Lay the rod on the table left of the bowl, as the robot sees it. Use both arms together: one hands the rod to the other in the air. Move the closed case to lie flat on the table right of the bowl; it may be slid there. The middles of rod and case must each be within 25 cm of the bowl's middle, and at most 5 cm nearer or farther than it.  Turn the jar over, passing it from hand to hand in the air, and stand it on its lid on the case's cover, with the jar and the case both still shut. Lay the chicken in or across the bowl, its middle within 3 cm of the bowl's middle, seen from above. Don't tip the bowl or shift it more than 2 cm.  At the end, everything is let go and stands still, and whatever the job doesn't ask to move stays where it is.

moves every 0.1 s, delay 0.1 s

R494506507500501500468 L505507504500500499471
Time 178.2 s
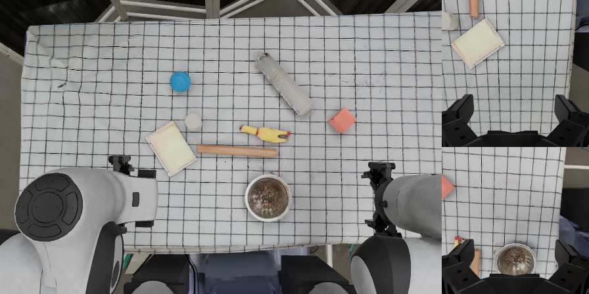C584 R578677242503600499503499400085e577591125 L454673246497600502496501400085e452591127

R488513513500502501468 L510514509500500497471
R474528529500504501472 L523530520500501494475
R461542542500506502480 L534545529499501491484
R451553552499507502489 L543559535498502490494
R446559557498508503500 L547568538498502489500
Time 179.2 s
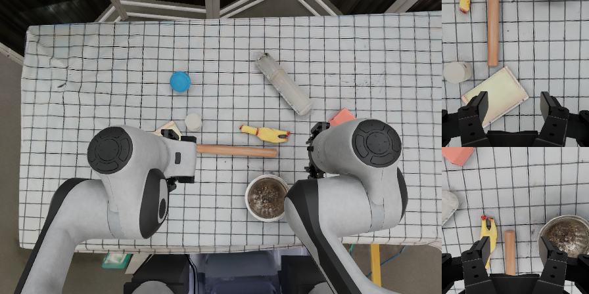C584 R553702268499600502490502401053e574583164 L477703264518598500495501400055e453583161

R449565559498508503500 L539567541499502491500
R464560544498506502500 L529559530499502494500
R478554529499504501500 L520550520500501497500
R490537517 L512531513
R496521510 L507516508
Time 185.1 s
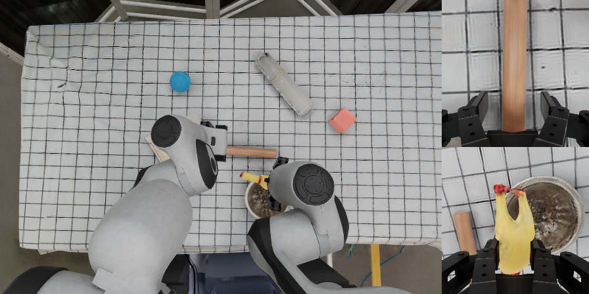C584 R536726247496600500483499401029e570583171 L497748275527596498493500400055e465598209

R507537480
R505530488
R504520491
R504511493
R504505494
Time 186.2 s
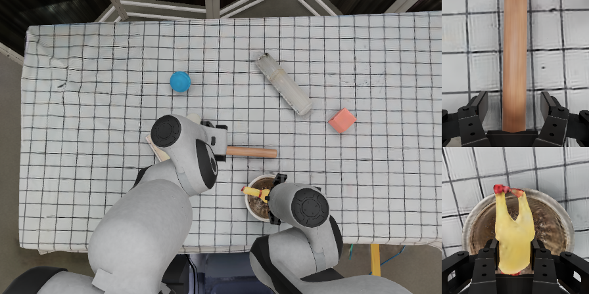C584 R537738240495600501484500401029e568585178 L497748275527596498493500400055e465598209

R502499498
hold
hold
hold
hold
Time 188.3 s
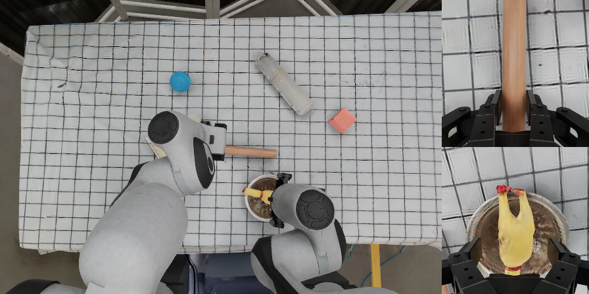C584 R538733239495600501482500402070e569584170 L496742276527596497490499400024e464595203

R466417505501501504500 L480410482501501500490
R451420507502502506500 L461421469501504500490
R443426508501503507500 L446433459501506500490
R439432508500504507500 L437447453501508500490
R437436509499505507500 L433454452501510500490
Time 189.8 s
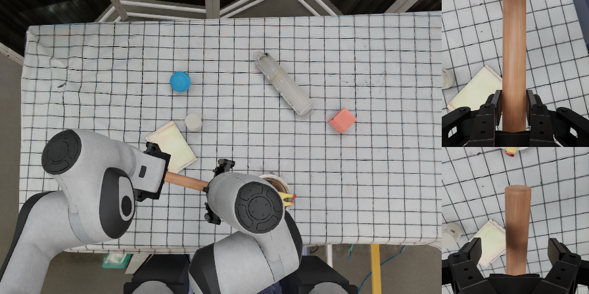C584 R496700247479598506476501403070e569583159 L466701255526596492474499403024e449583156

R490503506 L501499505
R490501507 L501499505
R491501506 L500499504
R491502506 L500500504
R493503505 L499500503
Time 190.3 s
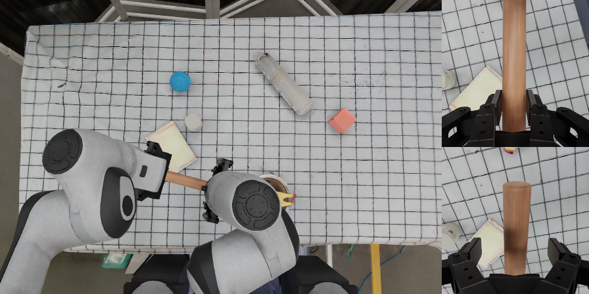C584 R495701248479598506475500403070e568583161 L466701256526596492474499404024e450583156

R495503504
R497503503
R499502502
hold
hold
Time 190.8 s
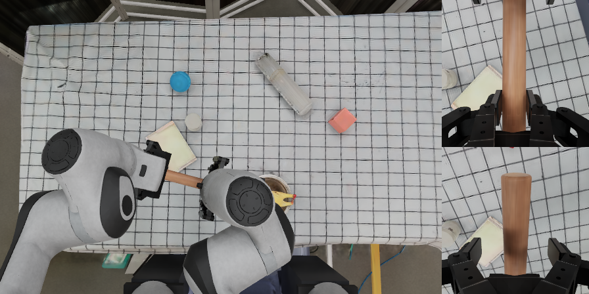C584 R493702249479598506474500403070e567583164 L466701256526596493474500403024e450583156

R502498500
R502498500
R502498500
R502499499
R501499499
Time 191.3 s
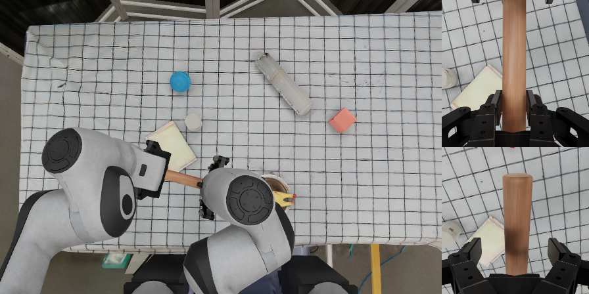C584 R493702249479598506474500403070e567583164 L466701256526596493474500403024e450583157

R501499499
R501499499
R501499499
R501499499
R501499499
R501499499
R501499499
R502499499
R502500499
R502501498
R502501498
R502501498
R502503498500500500460
R501505497500500500460
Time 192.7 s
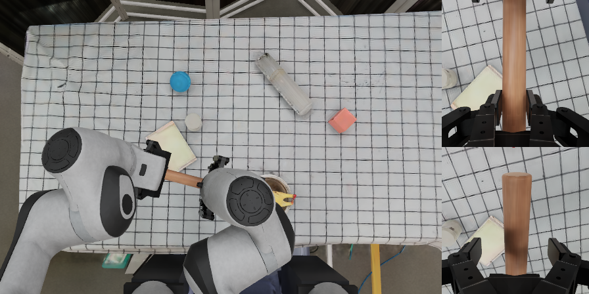C584 R493701249479598506474500403069e567583164 L466701256526596493474500403024e450583157

R501504498500500500460
R500503499500500500460
R499501500500500501460
R499501500501500501460
R499501500501500501469
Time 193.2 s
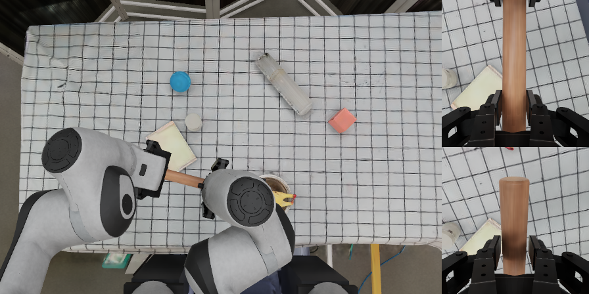C584 R493702248479598505474500403031e567583164 L466701256526596493474500403024e450583157

R498501500500500501475
R498501500500500501475
R498501500500500501475
hold
hold
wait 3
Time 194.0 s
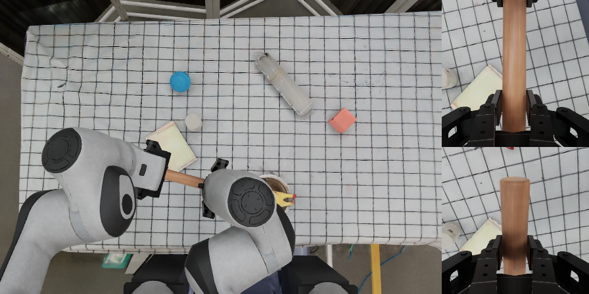C584 R493702249479598506474500403025e567583164 L466701256526596493474500403024e450583157

hold
L501500499500500500540
L501500499500500500540
L498490500500500500540
L495480501500500500540
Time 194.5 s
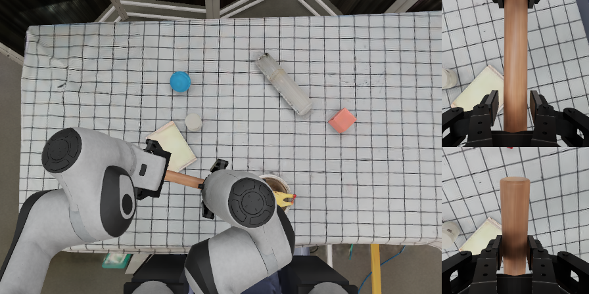C584 R493703248478597506474500403025e567583164 L466701257526596493474500403039e450583156

R501500502 L489458506500500500538
R501500502 L484439509500500501529
R500506493500502500490 L493463527500501504520
R498512484500503500490 L504496543501502507511
R495526463500506500490 L517533553499503509500
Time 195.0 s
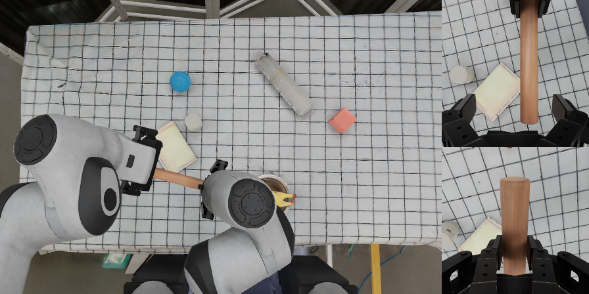C584 R493703248478597506474500403025e567583164 L464688261527596496474503404080e450583153

R493538444500509499490 L525558560498503510500
R491553438500510499490 L529570565497504510500
R490564439500511499490 L529572568498503510500
R494576457500509499490 L526571566499503510500
R496585473499506500490 L523569563500503509500
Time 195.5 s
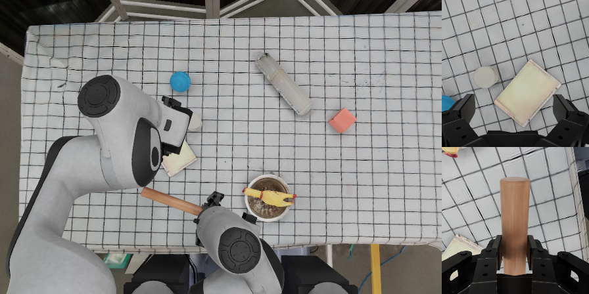C584 R490719229479597509465501406025e563584166 L474704282518598497469503405082e454585180

R496580487498504501490 L515560545499502507500
R496574495496503501490 L509552529499500505500
R498557498497502500490 L502534516499500504500
R497540500 L498518509500499503500
R493521502 L497506506500499503500
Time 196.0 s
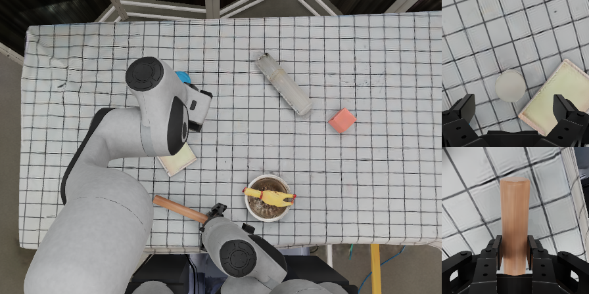C584 R492744223480598509462501408025e551591187 L480723294514599495467500406082e459592201

R491509503 L497501505501500503500
R492502504 L497501504501500503500
R493500505 L496502502500500503500
R494500504 L497503501
R495500503 L498503501
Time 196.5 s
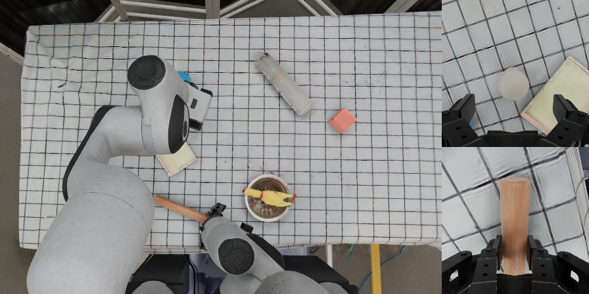C584 R491748223480598509462501407025e547594190 L480724295513599496466500406082e459593203

R496501502 L499503501
R497502501 L499502501
R498502500 L498501501
hold
hold
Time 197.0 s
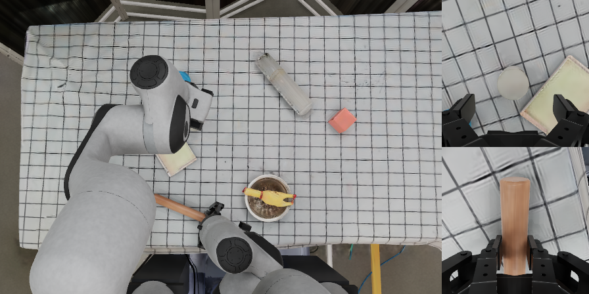C584 R490748223479597509461501408025e547594190 L480724295511599496467500406082e459593203

hold
hold
hold
R501499500500500500540 L502509502
R501499500500500500540 L503518504
R501499500500500500540 L505538503
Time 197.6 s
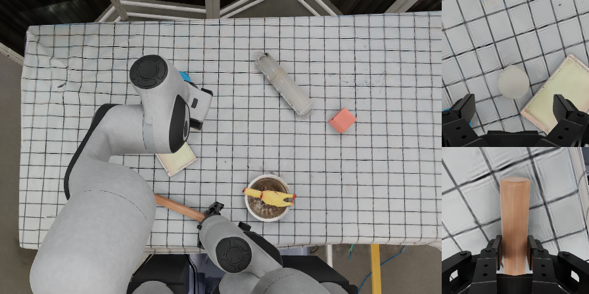C584 R489748223479597509461500408025e546595191 L480724296511599496467500406082e460594203

R501499500499500500540 L507554502
R503491499499500500540 L508555501
R505483498499500500531 L508550501
R510462497500501500523 L508535500
R515444496500501500515 L507523499
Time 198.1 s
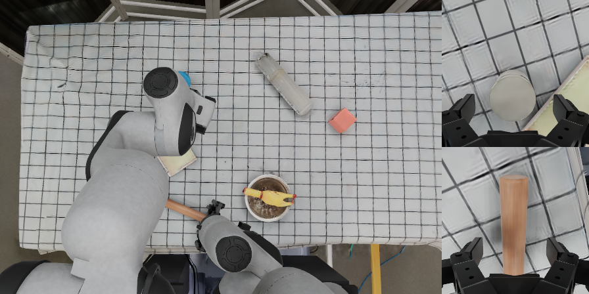C584 R489747223479597508462499408072e549594189 L480742295509599495466499406082e462600213

R522430495501500499506 L506510499
R530424494502500498500e537469368 L506503500501499497500
R533431492503498497500e528478363 L506499500501499497500
R532438488503497497500e523487366 L505498500501499497500
R527452488503497498500e517494389 L505498499
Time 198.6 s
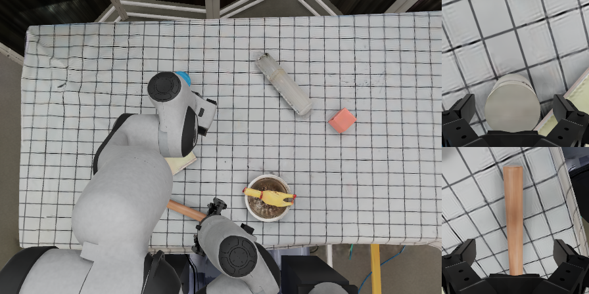C584 R490729223478597506459496409082e560586174 L481747295509600496467499406082e463603216

R523469492505497498500 L505498499
R521486497505498497500 L504499498
R519498499503499498500 L502499498
R516503500 L499499498
R514504500 L498499498
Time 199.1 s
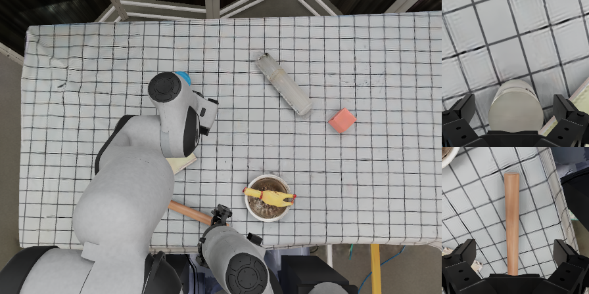C584 R493718221478597509461499408082e563584151 L483746295511599496468500405082e463603216

R510503500 L497499498
R505500500 L498499498
R501499499 L500499498
R500498499 L501499498
L501499498
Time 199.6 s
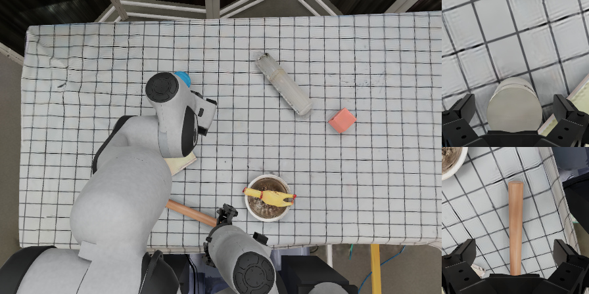C584 R496719221479597509461500408082e563584149 L482747295511599496467500406082e462603216

L500498499
L500498499
hold
hold
hold
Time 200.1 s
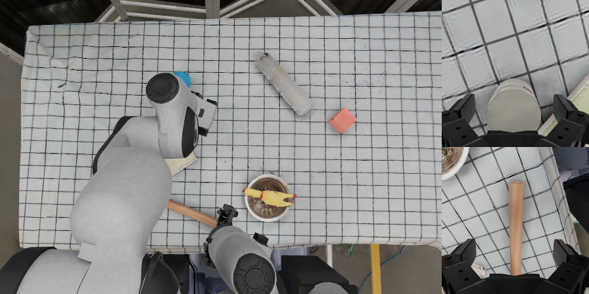C584 R496719221479597509461501408082e563584148 L482746295511599497467500406082e462603216

hold
hold
hold
L500500500499500500460
L500500500499500500460
L500500500499500500460
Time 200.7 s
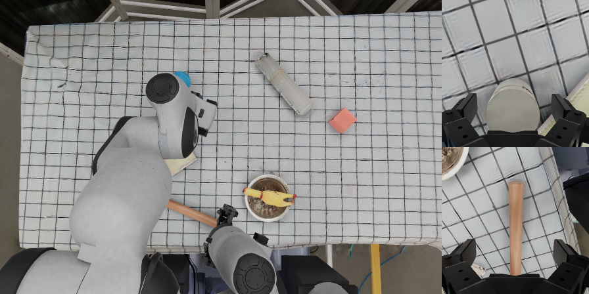C584 R496719221479597509461501408082e563584148 L482746295511599497467501406073e462603215

L500500500499500500460
L500500500499500500460
L500500500499500500460
L500491500499500500460
L500482500499500500460
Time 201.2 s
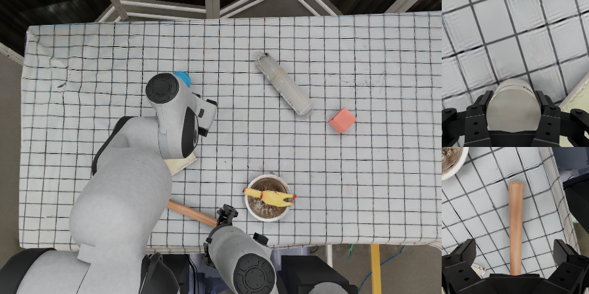C584 R496719221479597509461501408082e563584148 L482746295512599496467500406044e462602215

L500460501500500500460
L499441502
L498426501
L497420499
L496433497
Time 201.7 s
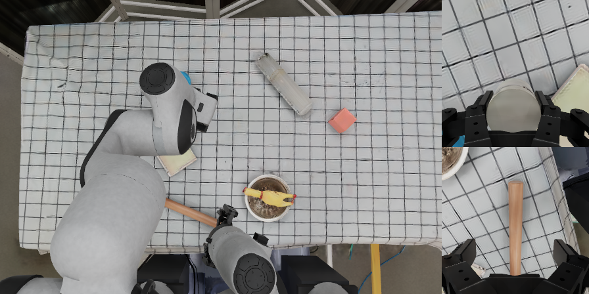C584 R496719221479597509461500408082e564584148 L483731295513599496466501406044e461596208

L495448497
L495472497500499503490
L495489497500499503490
L495499498499499503490
L495503498499499503490
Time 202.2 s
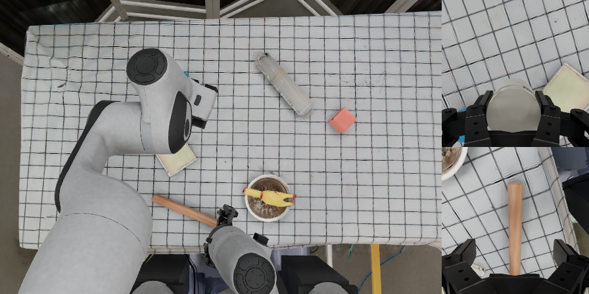C584 R496719221479597509461500408082e564584149 L484714295514599497466502406044e459590197

L495503499499499503490
L495502500500499503490
L496501500
L498501501
hold
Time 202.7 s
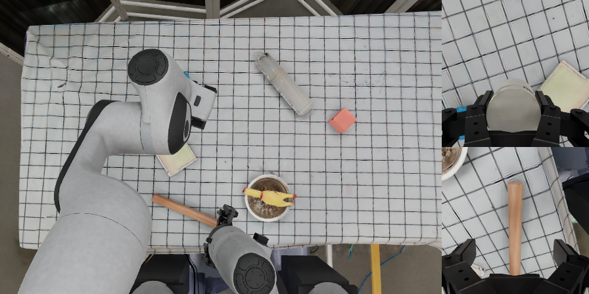C584 R496719221479597509461500408082e564584149 L482714295512599496466501406044e459590197

hold
hold
hold
hold
hold
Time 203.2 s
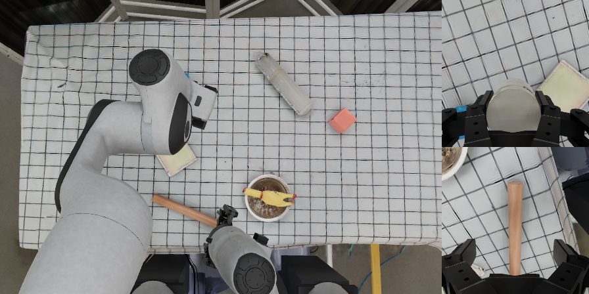C584 R496719221479597509461500408082e563584149 L482715295511599496467500406044e459590197

hold
R491500508500496499500 L493492504
R484500515500491498500 L487484508
R467500532500482495500 L472465516
R457502542499477494500 L460448522
R459503538497481495500 L466454518
R454504537495481497500 L461447520
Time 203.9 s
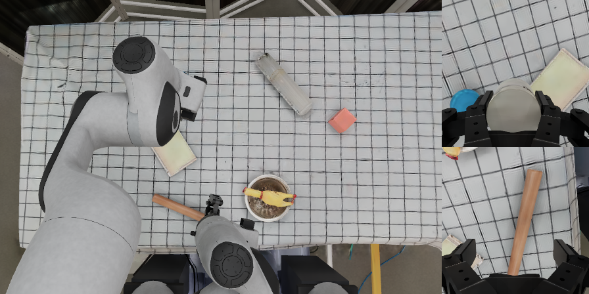C584 R489718228484598510480506402082e561584159 L475707299511599497469500405044e457590196

R462504530495485498500 L475464512
R452504538496480496500 L469456515499503499490
R444503547496474494500 L463449519499503499490
R436503557497469492500 L454440524499503499490
R430507563496467491500 L457444523500503499490
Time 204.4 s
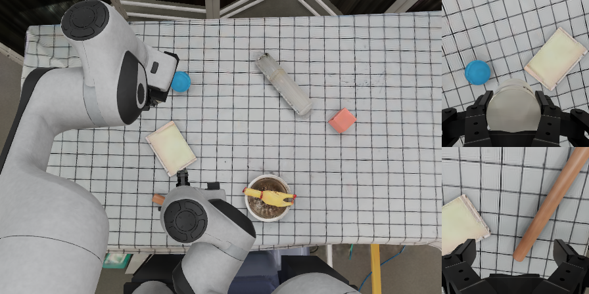C584 R475718242489599505510506401082e561590188 L462691305510599497470500405044e454589194

R428511565497465491500 L465454519500504499490
R434533561497469492500 L481473512499504498490
R440552556498474493500 L494488507499504498490
R459572540498483495500 L500498504499504499490
R474582526498491496500 L502502503499504499490
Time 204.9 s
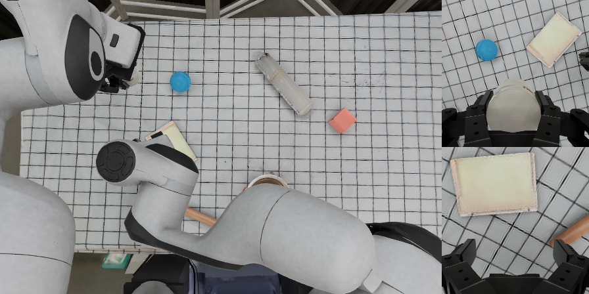C584 R453726262498600501548502412082e551609214 L451677310510599498470501404044e452589194

R488570515499496498500 L502502503499504499490
R494551511 L502500503499504499490
R493524512 L502499503499503499490
R492504513503500502500 L502498502
R491493513504500502500 L501498501
